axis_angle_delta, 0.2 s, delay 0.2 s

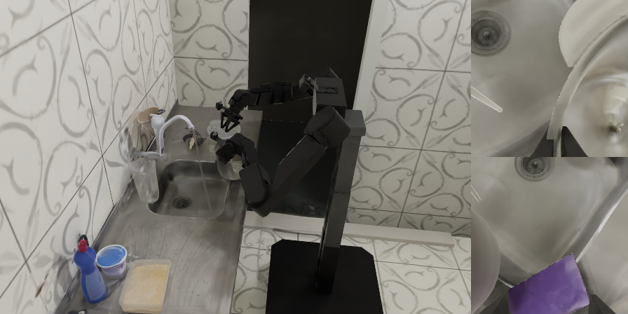R 451 -143 212, 43 37 -83, 60 -80 -5, 45. L 435 62 172, 44 -39 -81, -50 -86 15, 4. Camera 161 1562 1226, 11 -82 -56, -99 -14 0

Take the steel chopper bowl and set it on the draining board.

right position: 2.4 -1.8 -1.7; rotation: -0.86 -0.03 0.50 9.2; gripper: 4.5
left position: -2.0 6.6 0.1; rotation: -0.30 0.85 0.44 0.6; gripper: 0.0
